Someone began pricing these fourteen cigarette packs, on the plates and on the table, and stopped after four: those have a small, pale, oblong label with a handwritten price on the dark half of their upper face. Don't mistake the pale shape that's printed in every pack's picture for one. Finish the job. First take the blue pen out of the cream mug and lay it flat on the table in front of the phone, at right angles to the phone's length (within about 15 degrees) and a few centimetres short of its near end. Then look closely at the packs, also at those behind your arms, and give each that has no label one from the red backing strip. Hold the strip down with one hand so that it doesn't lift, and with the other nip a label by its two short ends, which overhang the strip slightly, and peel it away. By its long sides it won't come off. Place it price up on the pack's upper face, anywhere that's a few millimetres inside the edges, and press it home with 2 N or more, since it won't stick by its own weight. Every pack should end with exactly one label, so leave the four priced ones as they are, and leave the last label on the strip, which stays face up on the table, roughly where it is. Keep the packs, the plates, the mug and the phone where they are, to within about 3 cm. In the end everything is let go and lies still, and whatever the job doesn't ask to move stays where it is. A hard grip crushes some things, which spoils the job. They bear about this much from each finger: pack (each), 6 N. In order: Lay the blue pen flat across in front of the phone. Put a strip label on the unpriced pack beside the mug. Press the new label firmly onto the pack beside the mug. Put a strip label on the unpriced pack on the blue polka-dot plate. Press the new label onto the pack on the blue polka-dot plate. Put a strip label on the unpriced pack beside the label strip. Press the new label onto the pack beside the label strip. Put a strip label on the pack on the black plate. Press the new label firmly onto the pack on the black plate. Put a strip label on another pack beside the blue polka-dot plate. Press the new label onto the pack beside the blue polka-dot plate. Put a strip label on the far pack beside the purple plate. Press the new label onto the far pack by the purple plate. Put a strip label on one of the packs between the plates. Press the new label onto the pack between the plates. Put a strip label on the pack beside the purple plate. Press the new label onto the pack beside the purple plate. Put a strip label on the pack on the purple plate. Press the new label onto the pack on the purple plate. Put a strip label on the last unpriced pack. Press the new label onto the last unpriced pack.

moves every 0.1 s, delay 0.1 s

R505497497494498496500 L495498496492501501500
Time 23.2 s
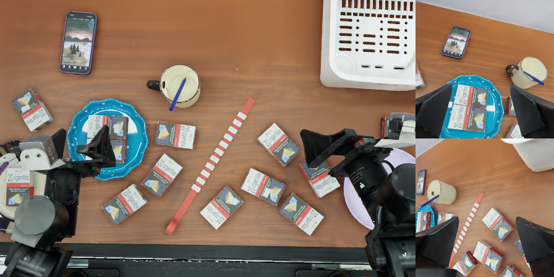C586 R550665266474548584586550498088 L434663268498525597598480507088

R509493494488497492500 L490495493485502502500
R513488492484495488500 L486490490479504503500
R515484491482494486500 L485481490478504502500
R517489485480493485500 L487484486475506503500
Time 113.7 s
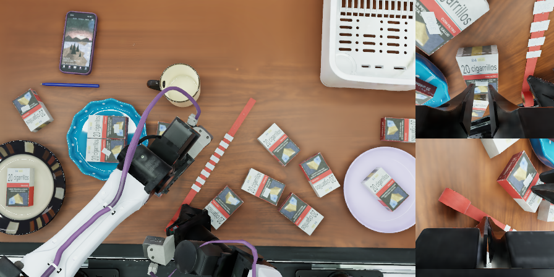C586 R477707224436567538499450587000 L467700244503600504573500432010

L498504497
L502503502500500500500
L502505502
L501508501498500501500
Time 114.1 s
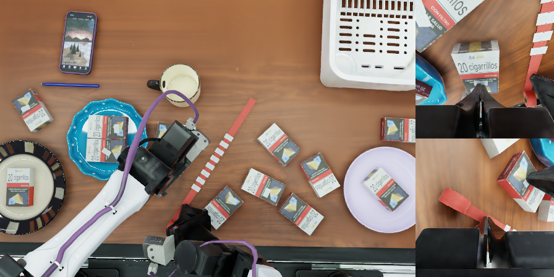C586 R477707224436567538499450587000 L465702242502600502573500432000

L501508501
L500507501
L501504502
L501503503
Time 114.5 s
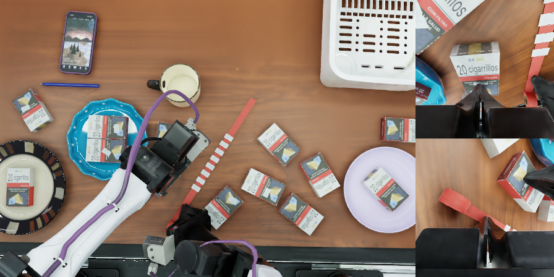C586 R477707224436567538499450587000 L465703242501600501573500432000

L502503503
L502503503
L502503503
L501502503
L501502502
L501502502
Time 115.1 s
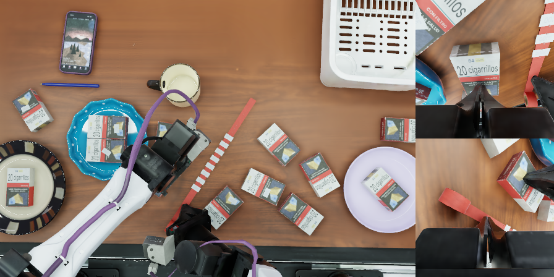C586 R477707224436567538499450587000 L465703242501600500573500432000

L501502502
L501502502
L501501502
L501501502
L501501502
L501501502
L501501502
L501501502
L503491504504500497500
L505481506507500495500
L505469507507500495500
L505457507508500494500
L507452508507500494500
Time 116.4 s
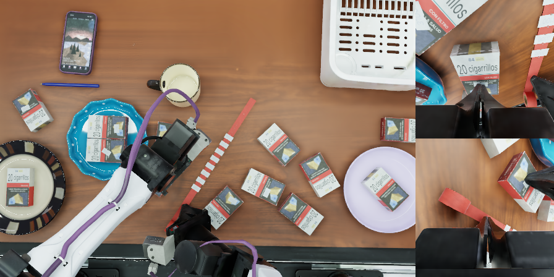C586 R477707224436567538499450587000 L466702243502600502574500432000

L509450508507499495500
L517456510506498496500
L524464511504496496500
L531474513504495496500
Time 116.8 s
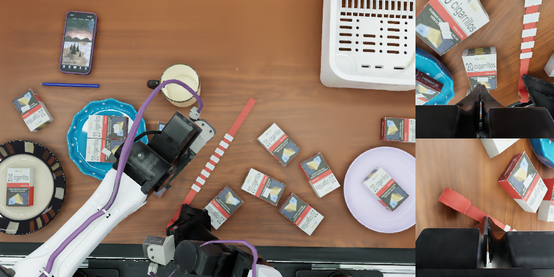C586 R477707224436567538499450587000 L471691249508599510574500433000

L535485513503494497500
L536494510502494498500
L536494511502494498500
L537492514504493497500
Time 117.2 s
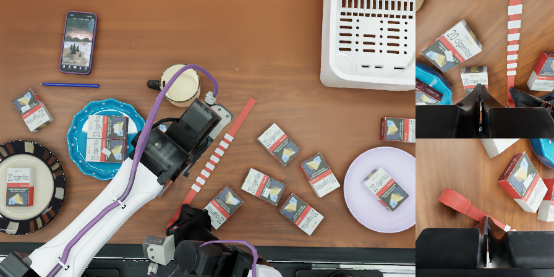C586 R477707224436567538499450587000 L483691256512598513577499436000

L538490516505493496500
L537492517505493496500
L537495517505493496500
L535499516505493497500
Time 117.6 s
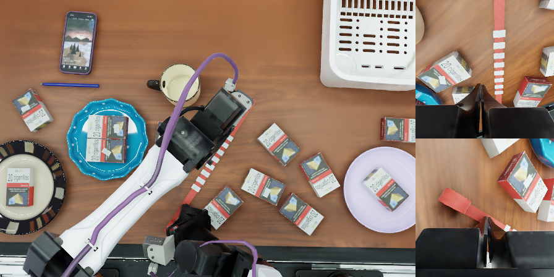C586 R477707224436567538499450587000 L495692263516597517580498440000

L531500514505493498500
L525498510505494498500
L521497508505495498500
L517496507505496498500
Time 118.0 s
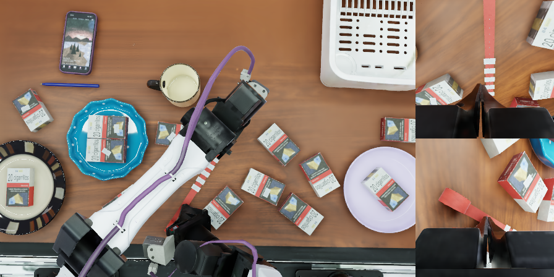C586 R477707224436567538499450587000 L503697267516597520583498444000

L516495507505497498500
L513493505505497498500
L511493503504498498500
L510492502504498498500
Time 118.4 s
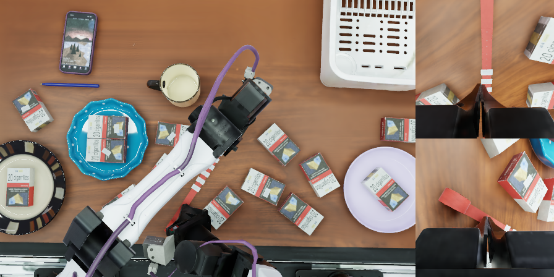C586 R477707224436567538499450587000 L505700269517596521584497445000

L510493502504498498500
L509493501504499499500
L508494501504499499500
L507494500504499499500
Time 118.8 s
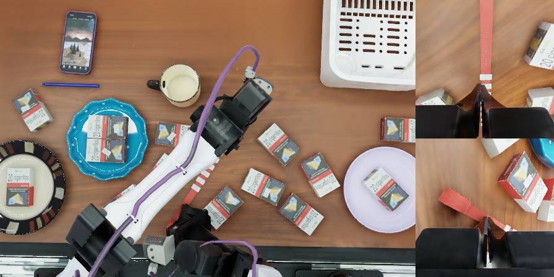C586 R477707224436567538499450587000 L506702269517596522584497446000

L506493499504499499500
L505492498503499500500
L503493496
L502493495
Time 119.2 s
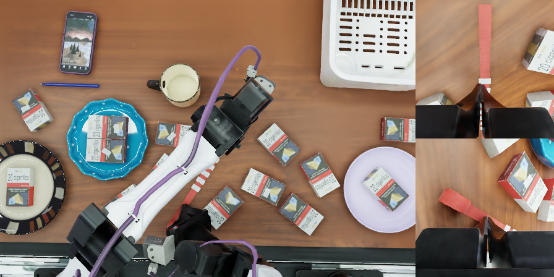C586 R477707224436567538499450587000 L507702271519595523584497446000

L502492495
L502492495
L502492495
L501492497
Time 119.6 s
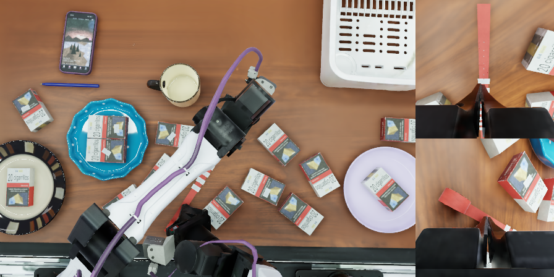C586 R477707224436567538499450587000 L508702270518595524584498446000

L499492499
L497492501
L498492501
L499492502
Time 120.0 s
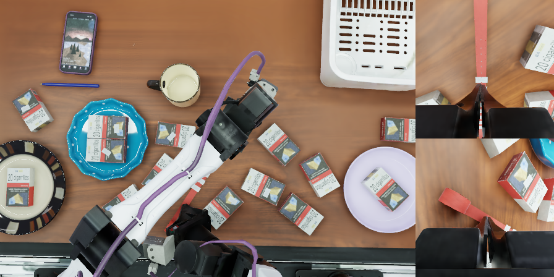C586 R477707224436567538499450587000 L508702269516596524584499446000

L500492502
L500492503
L501492502
L501492502
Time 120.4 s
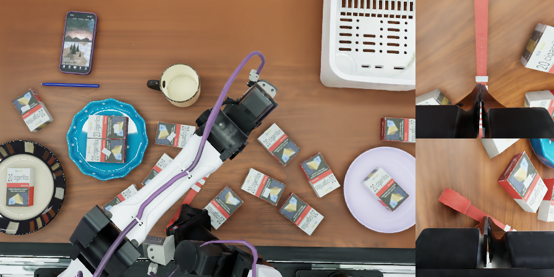C586 R477707224436567538499450587000 L508702269516596524584499446000

L502494501
L502496501
hold
L501502501
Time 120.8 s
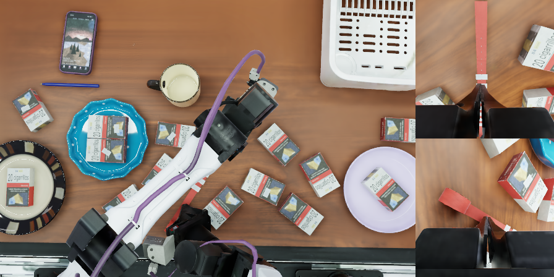C586 R477707224436567538499450587000 L508700269517595525584499446000

L500502501
L500502500
L501502500
L501502500
L501502500
L501502500
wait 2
L501507500499501500535
L502513500499501500535
L501517499498501501530
L501521498498501502500
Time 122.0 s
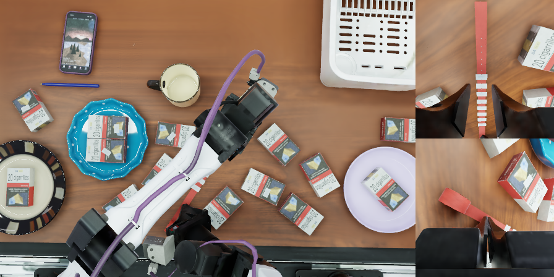C586 R477707224436567538499450587000 L508700269518595525584499446035

L499524496497501503500
L498526496496501504500
L496529496495501504500
L495530496495501504500
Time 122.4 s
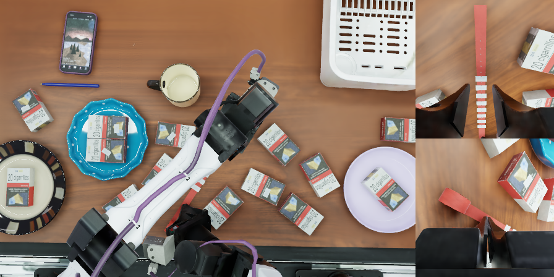C586 R477707224436567538499450587000 L509701269517595525584499446035

L496527496496501504500
L497524495496501503500
L497523495496501503500
L497524495496501504500
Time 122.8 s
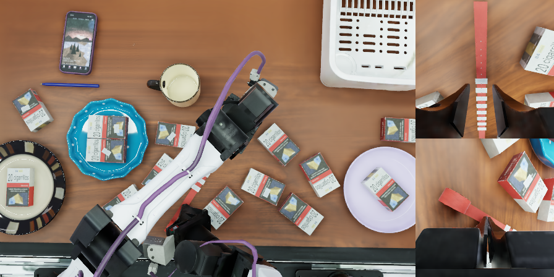C586 R477707224436567538499450587000 L508703269517596524584499446035

L497524495496501504500
L497523495496501504500
L497521496496501503500
L497518496497501503500
L497515496497501502500
